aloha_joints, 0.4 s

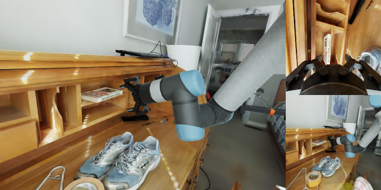R joints -206 -70 132 -218 -70 74, 619 -56 255, 92 -7 -39, -40 -10 -91, 85. Camera 259 383 430, 51 -82 -26, -83 -55 7
[-3.587, -1.216, 2.303, -3.798, -1.230, 1.288, 1.00]

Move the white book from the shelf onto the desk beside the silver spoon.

[-3.596, -1.075, 2.355, -4.177, -1.172, 1.448, 1.00]
